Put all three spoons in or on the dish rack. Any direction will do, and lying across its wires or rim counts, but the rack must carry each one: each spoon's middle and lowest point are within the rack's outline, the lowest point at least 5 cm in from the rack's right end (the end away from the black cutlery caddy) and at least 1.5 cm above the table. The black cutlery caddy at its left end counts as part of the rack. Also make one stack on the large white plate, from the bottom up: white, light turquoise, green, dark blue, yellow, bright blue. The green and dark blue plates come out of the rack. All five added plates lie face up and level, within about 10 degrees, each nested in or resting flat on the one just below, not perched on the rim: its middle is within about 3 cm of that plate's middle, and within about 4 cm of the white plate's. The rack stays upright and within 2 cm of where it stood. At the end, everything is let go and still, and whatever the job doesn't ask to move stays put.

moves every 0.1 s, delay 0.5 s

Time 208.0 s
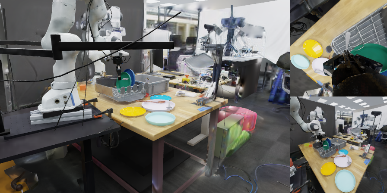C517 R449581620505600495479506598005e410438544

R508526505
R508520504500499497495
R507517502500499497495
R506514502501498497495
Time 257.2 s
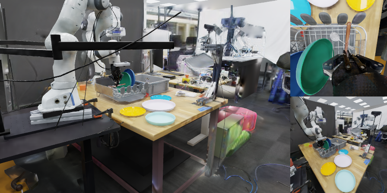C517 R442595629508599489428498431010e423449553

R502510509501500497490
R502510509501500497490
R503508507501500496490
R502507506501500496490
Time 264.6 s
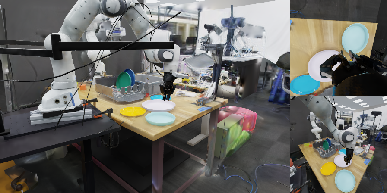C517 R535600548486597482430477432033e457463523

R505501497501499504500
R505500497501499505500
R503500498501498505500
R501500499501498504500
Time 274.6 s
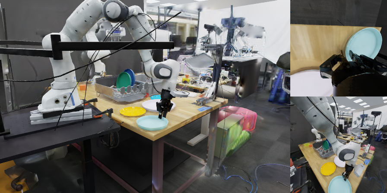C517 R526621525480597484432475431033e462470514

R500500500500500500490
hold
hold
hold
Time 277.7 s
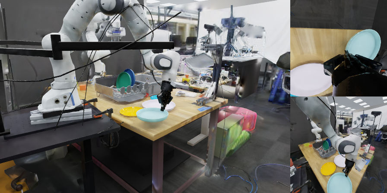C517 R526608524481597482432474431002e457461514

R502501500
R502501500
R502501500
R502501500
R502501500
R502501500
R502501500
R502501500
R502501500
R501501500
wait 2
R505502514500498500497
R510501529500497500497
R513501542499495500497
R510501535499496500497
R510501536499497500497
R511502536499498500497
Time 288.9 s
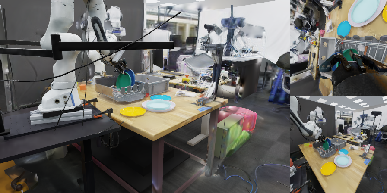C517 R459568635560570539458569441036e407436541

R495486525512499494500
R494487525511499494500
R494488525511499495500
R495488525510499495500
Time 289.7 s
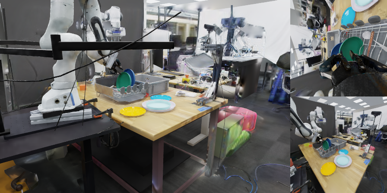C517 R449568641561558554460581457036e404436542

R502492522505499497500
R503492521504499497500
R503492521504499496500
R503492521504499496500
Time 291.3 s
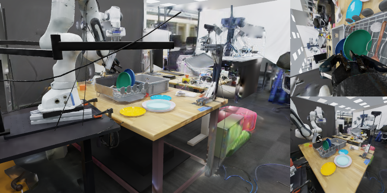C517 R448565648563550560464587465036e404437545

R499499498
R499499498
R500499498
R500499498
R500499498
R500499498
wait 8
R509507507500498501500
R518514513500497501500
R522517517
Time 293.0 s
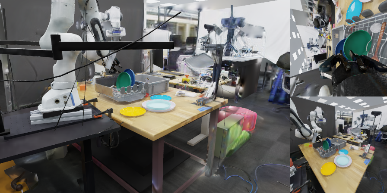C517 R448565647563550560465587465036e404437545

R521522520
R516523521501500503500
R511522520501501504500
R508519517501501504500
R507516515501501503500
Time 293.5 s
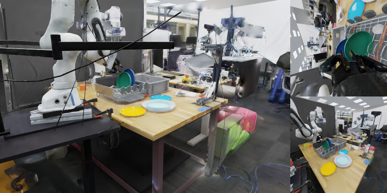C517 R451564648562549562468587464036e405438545

R506514512501501503500
R505512510501501503500
R504511508501501503500
R503511507501501503500
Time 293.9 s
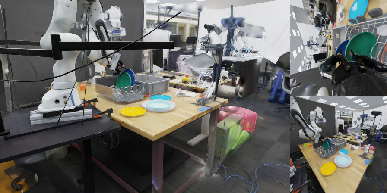C517 R455568651562549562468587463036e408440549

R503510507501500503500
R503510507501500503500
R502510506501501503464
R501507505500501502464
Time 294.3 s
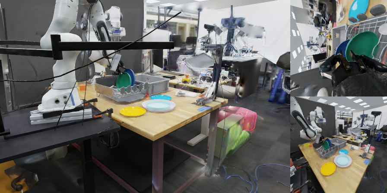C517 R456569653562549562467587464036e409441550

R499504503500500501467
R498501502500500500477
R498499500500500500488
R497500498
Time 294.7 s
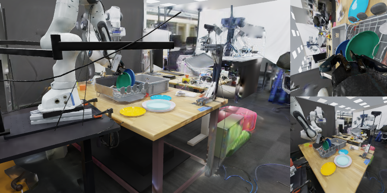C517 R456570654561549562466587464033e410442551

R497500498
R497500498
R497500498
R497500498
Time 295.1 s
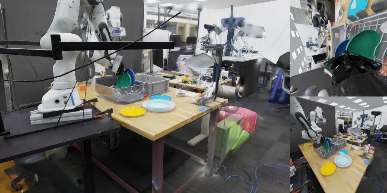C517 R457571655561550562465587465003e411443553

R497500498
R497500498
R497500498
R498500498
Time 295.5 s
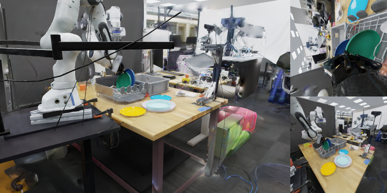C517 R457571655561550562465587465003e410443553

R498500497
R498501497
R502485500
R505469503
R511451505
R518435507
R525423504
R531417501
R528436498501501497497
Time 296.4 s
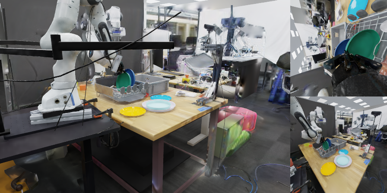C517 R456570655560551562464586464003e409442551

R523458498501501497497
R517479498500501497497
R514492499499501497497
R513495499499501497497
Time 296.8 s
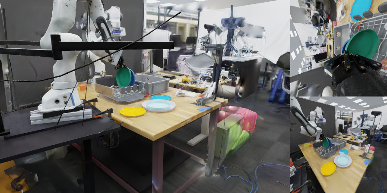C517 R458554657559552562463585464003e407438544

R514494499499501497497
R513494500
R510494501
R506494503
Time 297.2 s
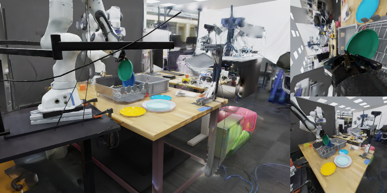C517 R460545657559551563463586465003e405434538

R502496504
R499498503
R498499502
hold
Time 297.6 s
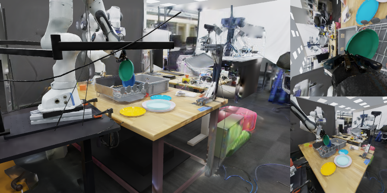C517 R463545656560551562464586464003e405434538

hold
hold
hold
hold
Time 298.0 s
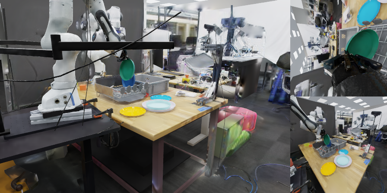C517 R463543656561550562465587464003e405434538

hold
hold
R512501490497504503497
R524500481495508505497
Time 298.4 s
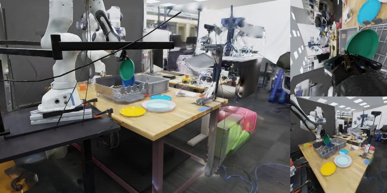C517 R463543657561550562465587464003e406434538

R533499473493510507497
R526498478494506507497
R526496477494506507497
R527495476494507508497
R531495473493508509497
R522495480495505507497
R524495479495505507497
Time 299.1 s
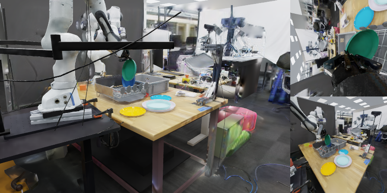C517 R472544651565556552458583463002e407434537

R525497477495506507497
R530498473494507508497
R522498479496504506497
R523499478496505506497
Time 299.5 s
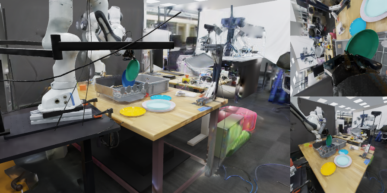C517 R481544643565563541449577462002e408434535

R525500477495506507497
R529502473494508508497
R523502479495506505497
R525504478494507505497
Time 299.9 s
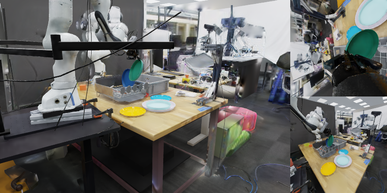C517 R490544636564570531441571462002e410434534

R528507477493509506497
R532509475492510507497
R536512475492511507497
R538516475491511508497
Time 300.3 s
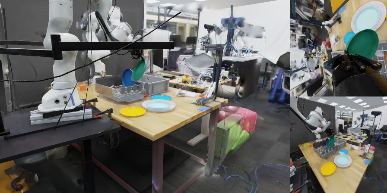C517 R498544628561576522433564463002e411434533

R536517478491511507497
R535520480495510509497
R535522481498510511497
R533521483500509511497
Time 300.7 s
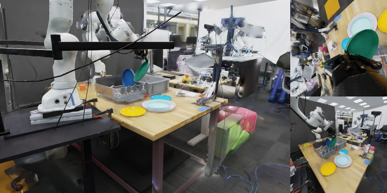C517 R506546619557582509424556466002e413435533

R533523482502509512497
R532526482503510514497
R528524485503509513497
R528527486503509513497
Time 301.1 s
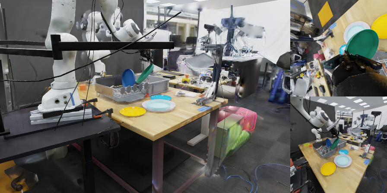C517 R515552611548587497415546473002e418437535

R527531486503509514497
R524529489503508512497
R525533489503508512497
R525536488503509513497
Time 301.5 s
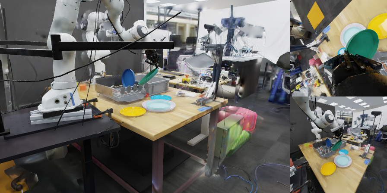C517 R524558603535594495407534483003e426441536

R524538487503509513497
R526540486504509513497
R527541486504509513497
R527541485504509513497
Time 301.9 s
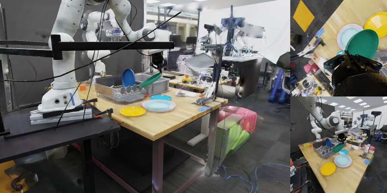C517 R529566597523597495403522492003e433445537

R522530492502506509497
R522531492502506509497
R522533492502507510497
R522535490503507511497
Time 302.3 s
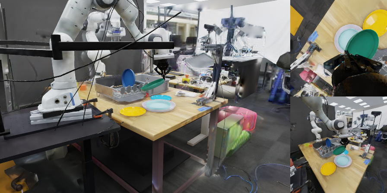C517 R534578591506600498400506503003e443453536

R521530491502506509497
R519530493502504507497
R515528497501503505497
R512525499501503504497
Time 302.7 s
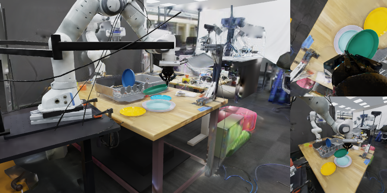C517 R539587586495600501401495511003e452462535

R510522500500502503497
R509519500500502503497
R508515499
R508514499
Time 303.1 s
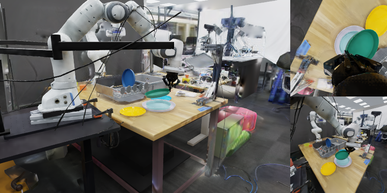C517 R543595582487599504402486516003e458470534

R507513498500501502497
R506513498
R506513498500502502497
R505510499
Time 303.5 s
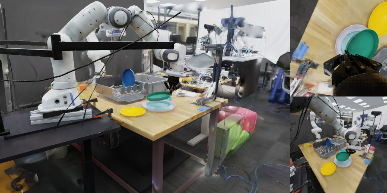C517 R545601582484599505403483518003e461476534

R505507499
R504505500
R503504500
R503504500
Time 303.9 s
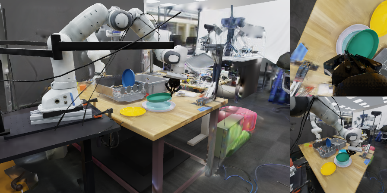C517 R545604581482598506403482518003e463479534

R502504499
R502504499
R502503499
R502502499
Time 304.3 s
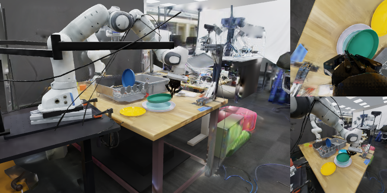C517 R546604581482598506404481519003e463480533

hold
hold
hold
hold
